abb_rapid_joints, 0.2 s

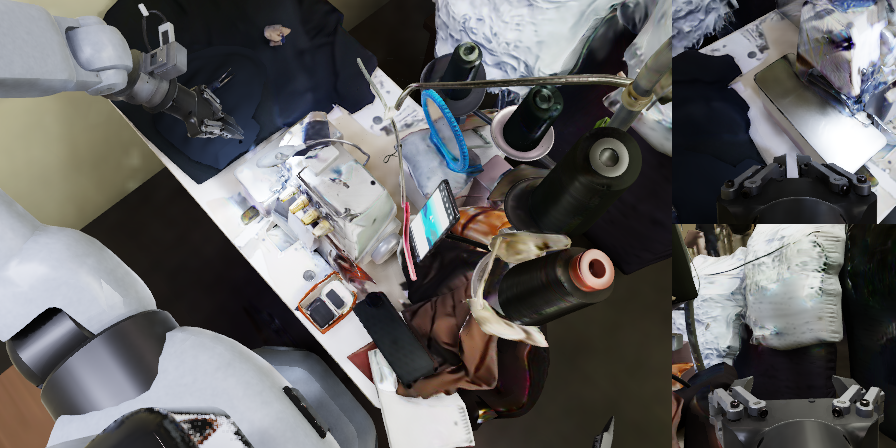R joints -98 61 71 134 41 -36 -29, 413 -319 241, 91 29 -29, 30 -96 -3, 90. L joints 51 36 29 -112 -78 -4 28, 319 458 130, 43 -31 -84, -59 -81 0, 11. Camera 138 -16 973, 22 25 -94, 75 -67 0
T_ROB_R: MoveAbsJ [-98.1,61.0,70.8,133.8,41.4,-35.9,-28.6], vmax, fine, tool0;
T_ROB_R: g_MoveTo 89.8;
T_ROB_L: MoveAbsJ [50.7,36.0,29.4,-112.1,-77.7,-4.2,27.5], vmax, fine, tool0;
T_ROB_L: g_MoveTo 11.3;

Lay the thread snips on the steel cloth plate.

T_ROB_L: MoveAbsJ [50.2,36.0,31.8,-109.1,-81.4,-4.0,27.5], vmax, fine, tool0;
T_ROB_L: g_MoveTo 19.1;
